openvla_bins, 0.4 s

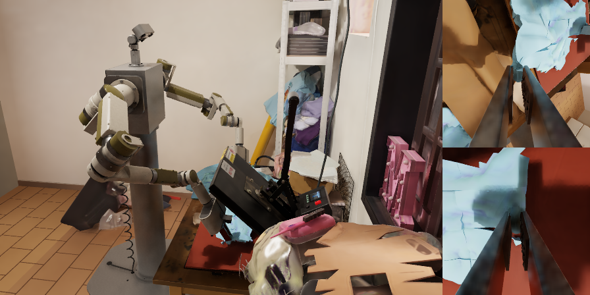R 26 347 1341, 44 81 38, -21 51 -84, 9. L 87 167 1635, -1 98 -20, -49 -18 -85, 8. Camera 905, 0 -94 -34

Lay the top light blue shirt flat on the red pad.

127 134 116 133 129 127 0 137 143 120 133 130 128 0
